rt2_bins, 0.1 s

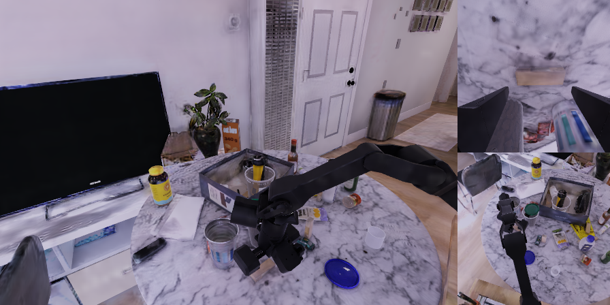R 428 263 47, 21 -3 -98, 17 99 0, 85. Camera 171 609 582, 66 -62 -43, -70 -71 -5

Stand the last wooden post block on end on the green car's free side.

0 128 128 125 128 128 129 0
